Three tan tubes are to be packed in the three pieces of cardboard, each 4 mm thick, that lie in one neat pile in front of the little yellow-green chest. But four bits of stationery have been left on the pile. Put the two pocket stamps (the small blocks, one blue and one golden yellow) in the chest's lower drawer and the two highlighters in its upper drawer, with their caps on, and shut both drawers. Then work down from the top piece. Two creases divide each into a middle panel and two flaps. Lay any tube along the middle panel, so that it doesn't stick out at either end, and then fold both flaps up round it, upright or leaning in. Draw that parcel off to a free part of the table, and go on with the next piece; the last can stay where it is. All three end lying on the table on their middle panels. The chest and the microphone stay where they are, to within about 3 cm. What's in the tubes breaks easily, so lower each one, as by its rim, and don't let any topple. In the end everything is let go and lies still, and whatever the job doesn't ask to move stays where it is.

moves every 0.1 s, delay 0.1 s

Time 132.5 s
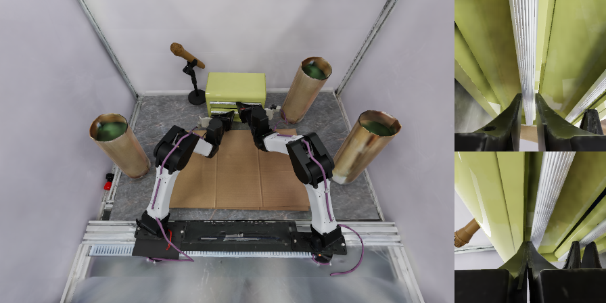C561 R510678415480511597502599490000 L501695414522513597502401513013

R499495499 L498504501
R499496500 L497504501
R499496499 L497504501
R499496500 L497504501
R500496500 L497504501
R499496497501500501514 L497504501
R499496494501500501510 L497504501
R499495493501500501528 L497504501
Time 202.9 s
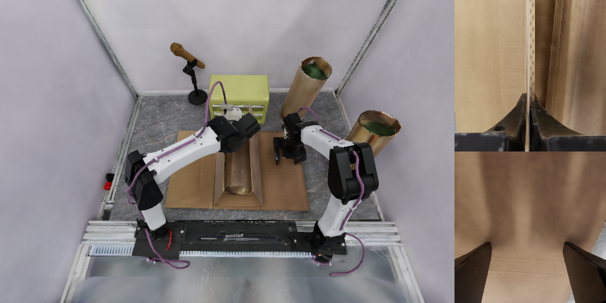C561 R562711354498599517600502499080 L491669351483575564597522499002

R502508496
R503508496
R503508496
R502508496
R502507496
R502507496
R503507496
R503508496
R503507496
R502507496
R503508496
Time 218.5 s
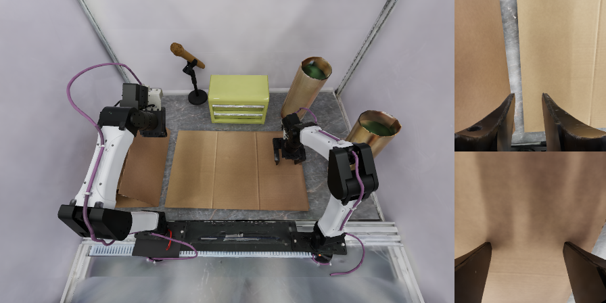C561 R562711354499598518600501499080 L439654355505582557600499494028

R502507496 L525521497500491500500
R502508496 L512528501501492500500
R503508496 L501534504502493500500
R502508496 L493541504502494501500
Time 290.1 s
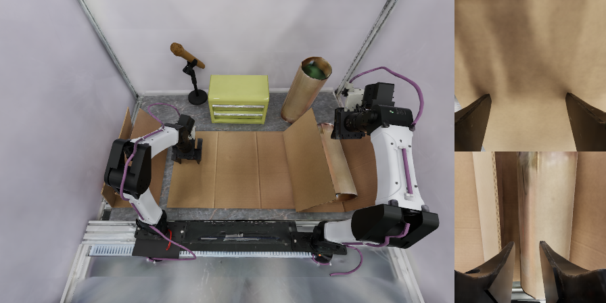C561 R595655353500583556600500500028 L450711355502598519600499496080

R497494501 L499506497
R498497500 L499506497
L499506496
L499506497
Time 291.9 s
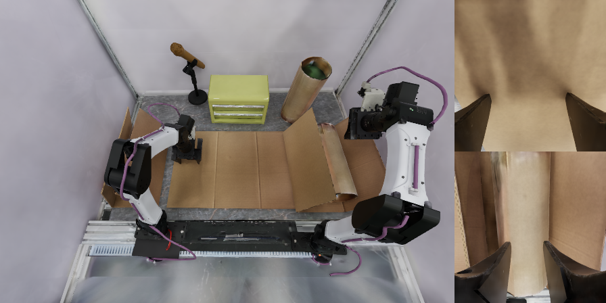C561 R611655352501584555600500498038 L450711355502598519600499496080

R540507493496498501505 L498506497
R541509493495498501506 L499506497
R540511492495497501506 L499506497
R536512492496497501500 L499506496
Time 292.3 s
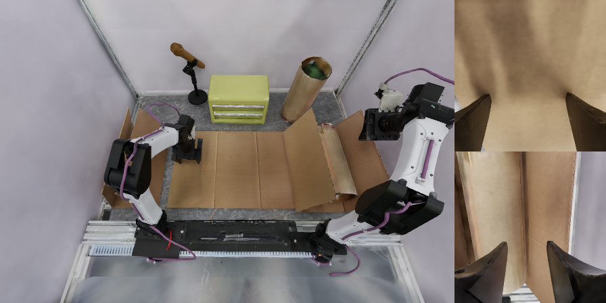C561 R625656351502585552600499497048 L450711355502598519600499496080

R526522493496497501500 L499506496
R517531495497498501500 L499506497
R507538498498497501500 L498506497
R503545499 L498506497
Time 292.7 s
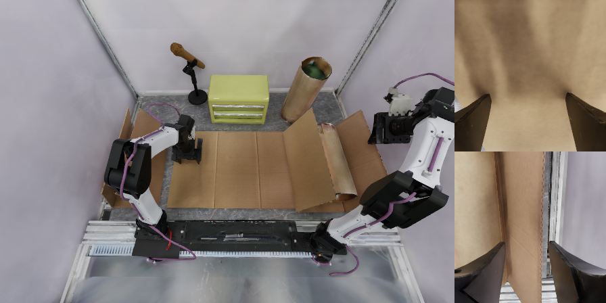C561 R632663349501587549600500499049 L450711355502598519600499496080

R503538500 L498506497
R504528502 L499506496
R497520501 L499506496
R492515500501499504500 L499506497
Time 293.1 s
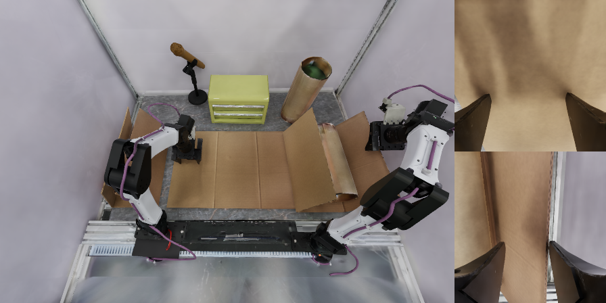C561 R635672349503587549600498499049 L450711355502598519600499496080

R484507500500500503500 L499506497
R478502502 L499506497
R465497500501500502495 L499506497
R457490499501501501495 L498506497
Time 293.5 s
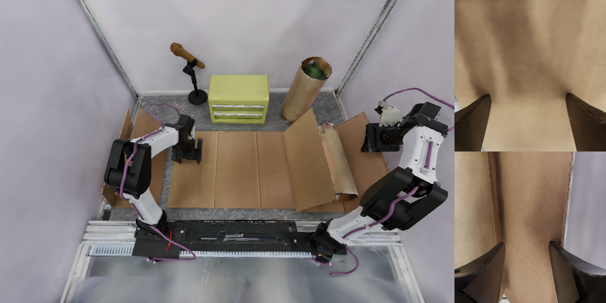C561 R630674350499587549600500501048 L450711355502598519600499496080

R455487497501502499490 L498506497
R455488497500503497493 L499506497
R456496495498504495490 L499506496
R457503494498505492494 L499506496
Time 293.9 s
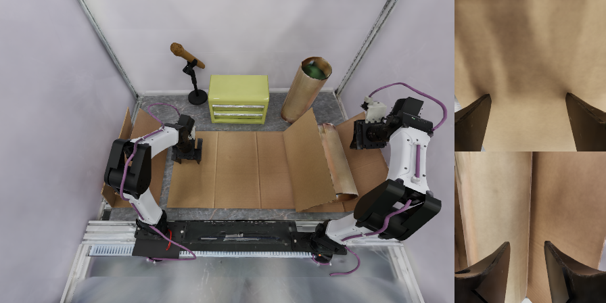C561 R615668351499586551600498504037 L450711355502598519600499496080

R463507494498507490493 L499506496
R469508495499508488500 L499506497
R478507497500508488500 L498506497
R484509497500508488500 L498506497
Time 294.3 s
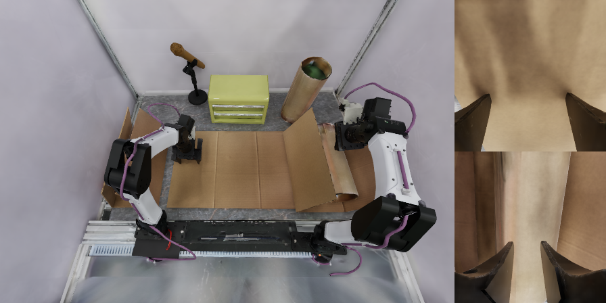C561 R601669350505586550599490507031 L450711355502598519600499496080

R490508497500508490500 L499506497
R494507497500508491500 L499506496
R500505497501508493500 L499506497
R504504497501507495500 L499506497
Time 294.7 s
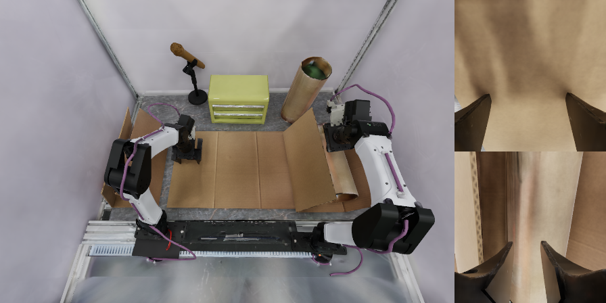C561 R596671350512586549598483505031 L450711355502598519600499496080

R510502496501506496500 L499505497
R514501496501505496500 L499506497
R521500496501504495500 L498506497
R525499496501504494500 L498506497
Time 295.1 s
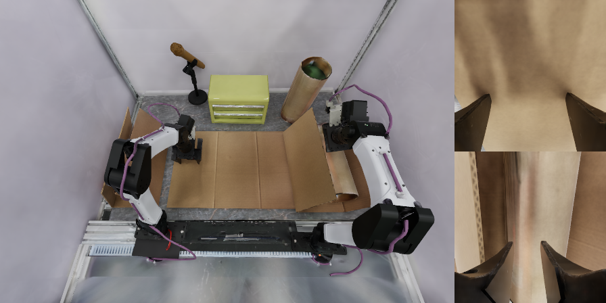C561 R597671350514586550598482503031 L450711355502598519600499496080

R524500496501504494500 L499506497
R518504497501503495500 L499506497
R513509498500502495500 L499506497
R511512497500502496500 L499506497
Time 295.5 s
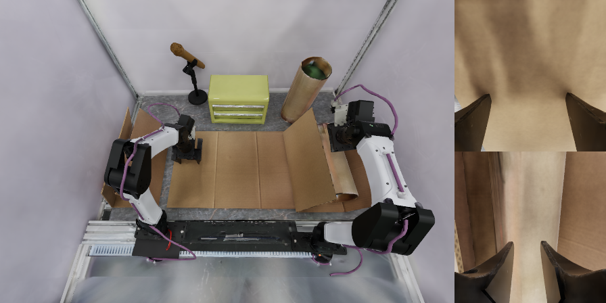C561 R601671350517585550598480502031 L450711355502598519600499496080

R511514496500502496500 L499506496
R511511496500503496500 L499506497
R511510497500503497500 L499506497
R510509497501503497500 L498506497
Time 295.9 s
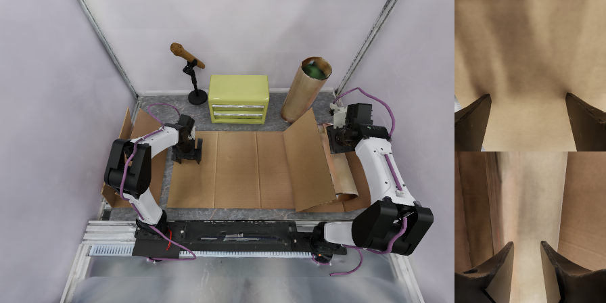C561 R602674350517585550598479502031 L450711355502598519600499496080

R510511497500503497500 L499506497
R509511496500503497500 L499506497
R508507496500502497500 L499505497
R508505496500502497470 L499506497
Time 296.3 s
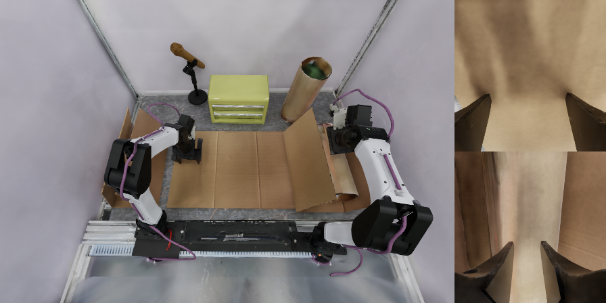C561 R603676350517585550598479502031 L450711355502598519600499496080

R508504496500503497470 L499506497
R507504495500503498481 L499506496
R507504495500503498500 L498506497
R506503495500503498500 L498505497
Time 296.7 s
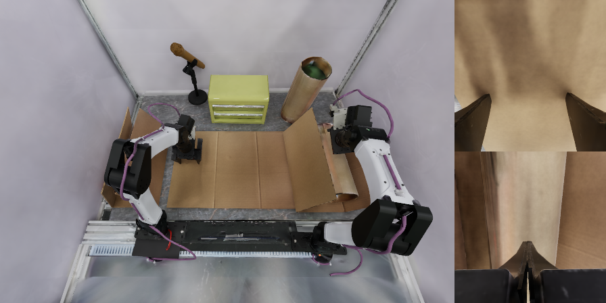C561 R603677350518585550598478502000 L450711355502598519600499496080

R505501497500502498500 L498506497
R503499500 L499506496
L499506496
L499506496
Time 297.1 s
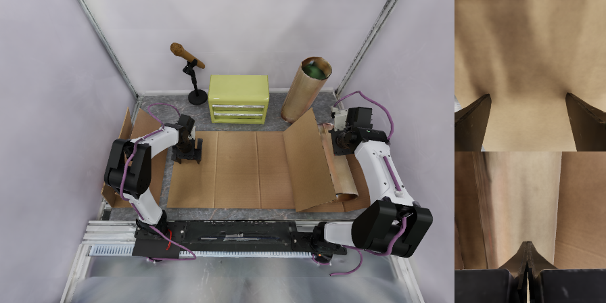C561 R604677349520584550597477500000 L450711355502598519600499496080

L499506497
L499506497
L498506497
L499506497
L499506497
L499506496
L498506497
L499506497
L499506496
L499506497
L498506497
L498506497
R502493499500500500514 L499506496
R505485499500500500509 L499506496
R510471498500500500521 L499506497
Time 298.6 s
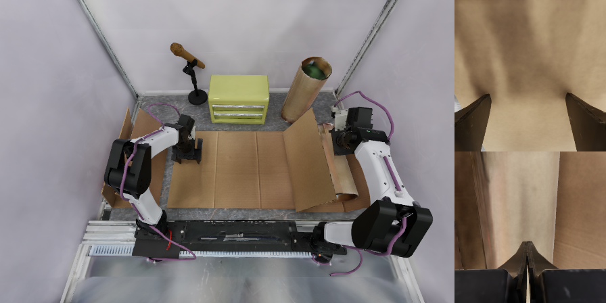C561 R605676349521585549597476499011 L450711355502598519600499496080

R513458500500499500512 L498506497
R519459500500498503527 L499506497
R523470497498497507518 L499506496
R529488494497496512527 L499506497
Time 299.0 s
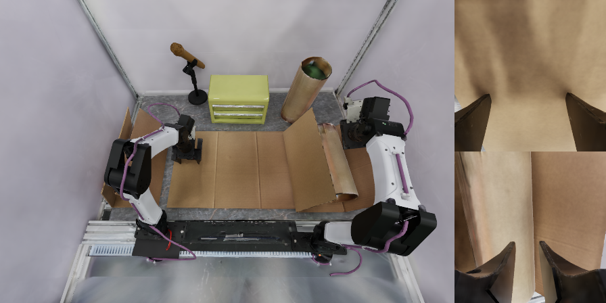C561 R613663350523582552597476495039 L450711355502598519600499496080

R529499495496495514516 L499506497
R517503498498494512511 L498506497
R510502502499492512516 L499505497
R505499503501492511516 L499506497
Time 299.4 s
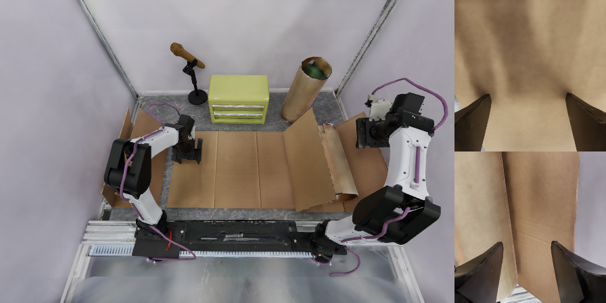C561 R625665348516587547599485494058 L450711355502598519600499496080

R508496505502493510511 L499506496
R509497503502495509500 L499506496
R503498503501495508500 L499506497
R500497504502494507509 L499506497
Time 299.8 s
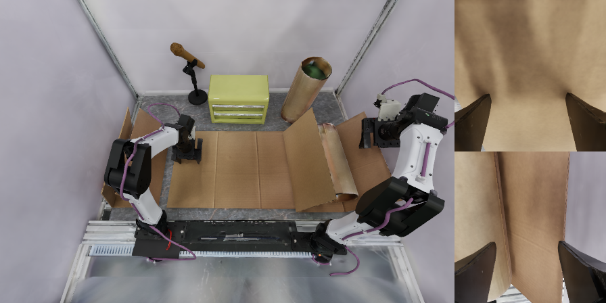C561 R630665348509587548600492495069 L450711355502598519600499496080

R499497504502495506509 L498506497
R500496503502495506506 L498506497
R501496503502496506500 L499506497
R502496504502496506500 L499506496
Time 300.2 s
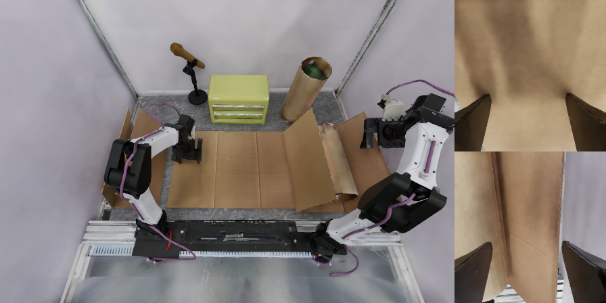C561 R633665348506587548600496496078 L450711355502598519600499496080

R500497504502496506500 L499506496
R496496504502496505500 L499506497
R493496503501496504500 L499506497
R492495503502496503500 L499506497
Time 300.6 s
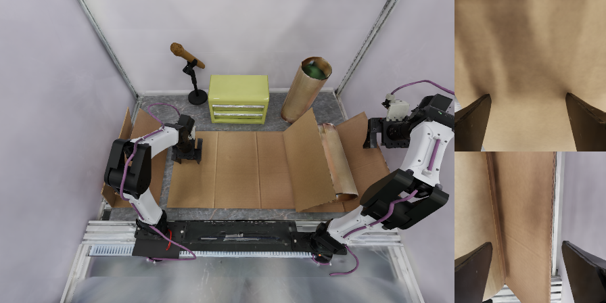C561 R634666348504588548600498496078 L450711355502598519600499496080

R493495504502496503500 L498506497
R493495504502497503500 L498506497
R494496504502497503500 L499506497
R495498502 L499506496
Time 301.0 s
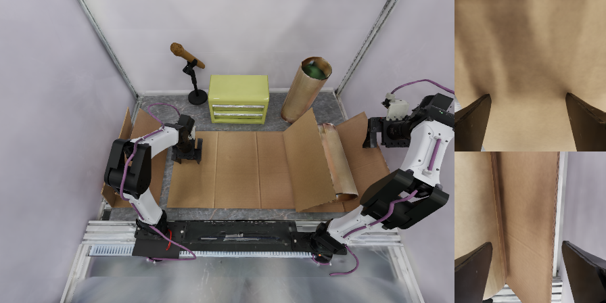C561 R633664349502587550600499498078 L450711355502598519600499496080

R496500501 L499506496
L499506497
L499506497
L499505497
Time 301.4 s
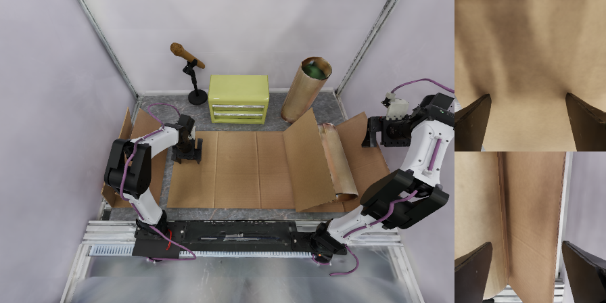C561 R632664349499587550600501500078 L450711355502598519600499496080

L498505497
L498506497
R505501500500500499507 L499506496
R508502500500500499507 L499506496
R508502500500500499505 L499506496
R507501500 L498506497
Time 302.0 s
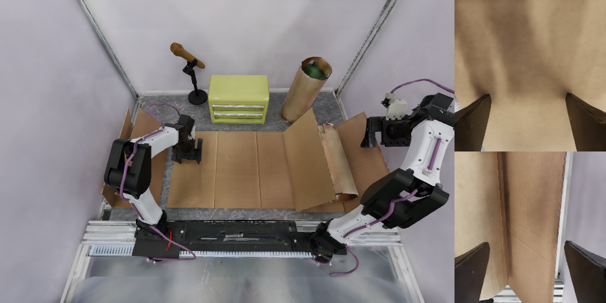C561 R633665349499587549600501500084 L450711355502598519600499496080

R505504500 L499506497
R504506500 L499506497
R504514500 L499506496
R503521500 L499506497
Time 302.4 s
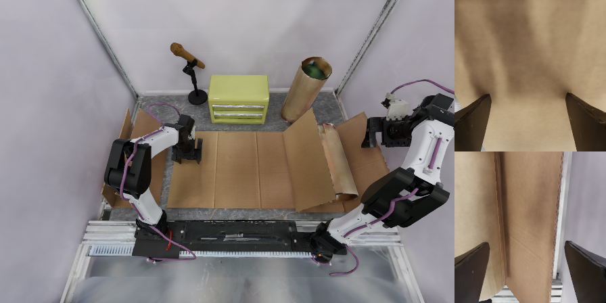C561 R634666350500587550600500500084 L450711355502598519600499496080

R502528499 L499506497
R502526499 L499506497
R503520500 L499505497
R500517500 L498506497
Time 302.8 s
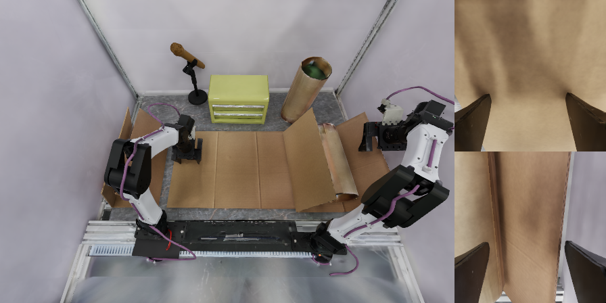C561 R636673349500587549600500499084 L450711355502598519600499496080

R496512499 L498506497
R493508498 L499506497
R484504498500500502495 L499506496
R477501498500500502495 L499506496
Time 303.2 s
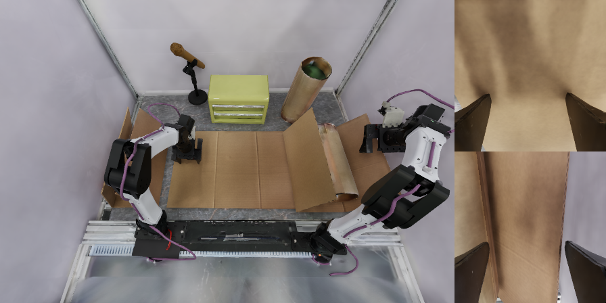C561 R637675350503587550600498498084 L450711355502598519600499496080

R466494498500499503483 L499506497
R454488499499499504486 L499506497
R445487498499499505476 L499505497
R439490498498499506484 L499505497
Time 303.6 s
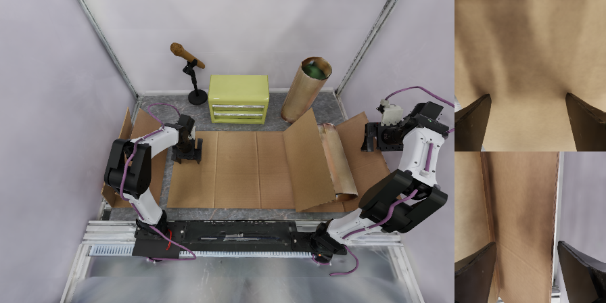C561 R632670350507586551600493498064 L450711355502598519600499496080

R438497498498500505475 L498506497
R437505498497500504485 L498506497
R439514497496501501482 L499506497
R442521497495501499491 L499506496
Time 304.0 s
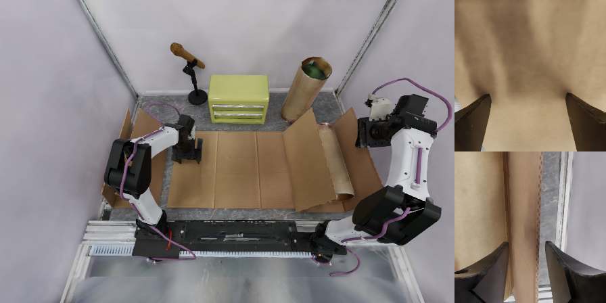C561 R618662350510584554599488500039 L450711355502598519600499496080

R451527497494503499491 L499506496
R460531497494504499500 L499506496
R470533497493505498500 L499506497
R475534497493506498500 L499506497
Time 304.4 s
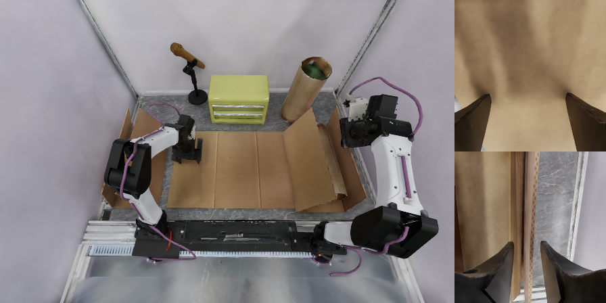C561 R604662350514582556598482502031 L450711355502598519600499496080

R480534497493505498500 L498506497
R483534497493505499500 L498506497
R485533497493504502500 L499506497
R486533497493503504500 L499506496
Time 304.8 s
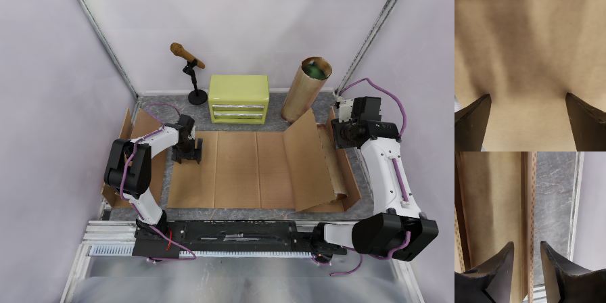C561 R602663350522581555597474499030 L450711355502598519600499496080

R490532496493502505500 L499506496
R493532496493501505500 L499506497
R499531496493500504500 L499506497
R504530496493500504500 L499506497
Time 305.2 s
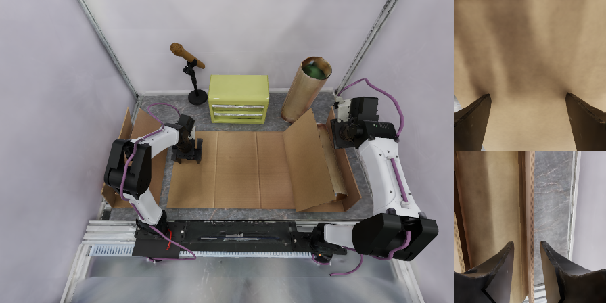C561 R602663350523580555596474498030 L450711355502598519600499496080

R508533496493500503500 L499506497
R509535496493500503500 L499506497
R506536496492500503500 L499506496
R501540496492499504500 L499506497
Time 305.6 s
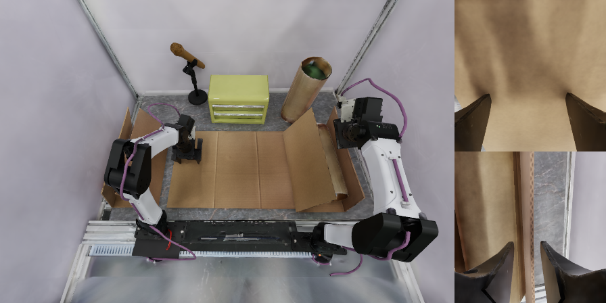C561 R606662350525579556596472497030 L450711355502598519600499496080

R498543496491499505500 L499506497
R497546496491499505500 L498506497
R496546495491499506500 L499506497
R495549495490499506500 L499506497
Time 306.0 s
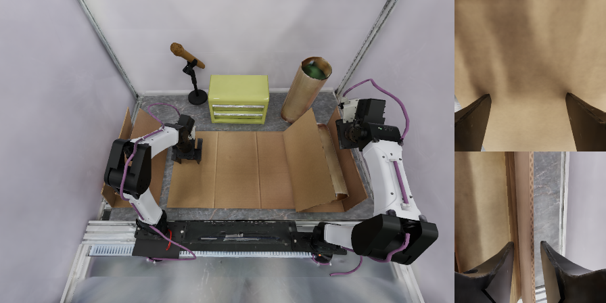C561 R607662350527577558595470496030 L450711355502598519600499496080

R494552495490499507500 L499506496
R492553495489499508500 L499506496
R489552495489498509500 L499506497
R486552495488498510500 L499506497
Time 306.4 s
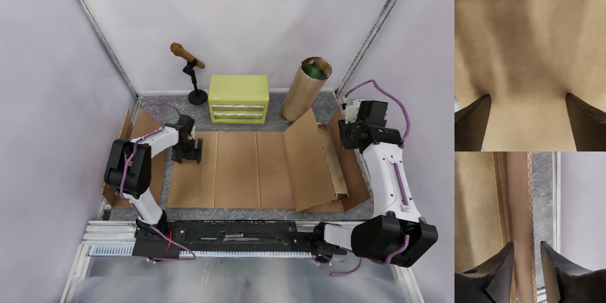C561 R611662350531575559594467493030 L450711355502598519600499496080

R483552494487497511470 L498506497
R482552494487497511470 L499506497
R479554494487497513480 L499506496
R476557495487496515500 L499506496
